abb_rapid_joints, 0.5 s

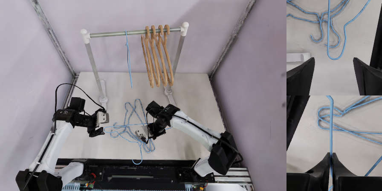R joints 46 89 73 -66 -23 -74, 181 -74 144, -18 36 -91, 86 51 3, 3. L joints -4 65 59 -67 42 73, 208 206 188, 17 -69 -70, -98 -16 -9, 66. Camera -116 -4 958, 57 0 -82, 1 -100 1
T_ROB_R: MoveAbsJ [45.7,89.0,73.2,-66.2,-22.9,-74.1], vmax, fine, tool0;
T_ROB_R: g_MoveTo 3.0;
T_ROB_L: MoveAbsJ [-3.6,65.3,58.9,-67.4,42.4,73.3], vmax, fine, tool0;
T_ROB_L: g_MoveTo 66.4;

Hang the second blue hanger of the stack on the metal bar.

T_ROB_R: MoveAbsJ [45.4,88.0,72.7,-68.3,-24.7,-74.8], vmax, fine, tool0;
T_ROB_R: g_MoveTo 0.0;
T_ROB_L: MoveAbsJ [-3.8,66.0,58.7,-71.5,43.0,73.4], vmax, fine, tool0;
T_ROB_L: g_MoveTo 66.3;
